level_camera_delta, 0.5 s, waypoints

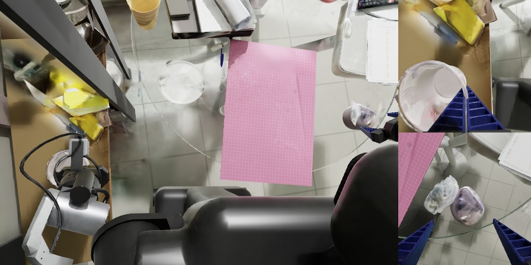R 640 777 113, -14 94 31, 91 0 42, 102. L -205 853 -22, -13 93 33, 99 13 4, 5. Camera 880, 13 99 9, 99 -13 0

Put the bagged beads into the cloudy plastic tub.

R506524514500465499501 L499460489500499500531
